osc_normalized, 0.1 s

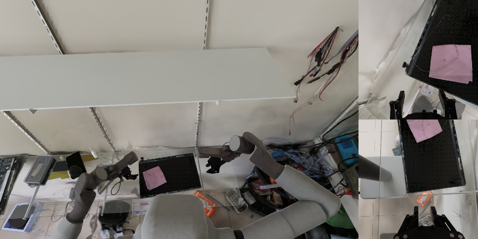R 343 -181 134, 1 43 -90, 100 -3 0, 25. L 386 214 84, 45 -42 -79, -84 -50 -21, 70. Camera -56 -5 1047, 62 -4 -78, -6 -100 0

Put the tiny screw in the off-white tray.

[0.000, 0.000, 0.000, 0.000, 0.000, 0.000, 0.27, 0.013, 0.007, -0.007, 0.053, -0.008, -0.004, -1.00]
